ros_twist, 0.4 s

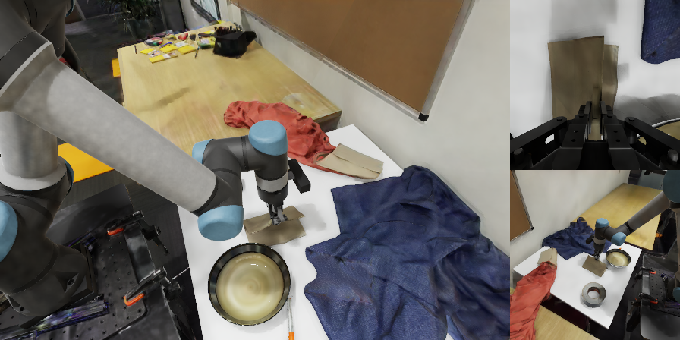R 529 -126 87, 0 0 -100, -26 -97 -1, 9. Camera 308 -492 711, 31 63 -71, 84 -53 -10

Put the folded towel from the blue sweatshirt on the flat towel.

twist: {linear: {x: -0.008, y: -0.028, z: -0.047}, angular: {x: 0.00, y: 0.00, z: 0.00}}
gripper: {position: 0.000}
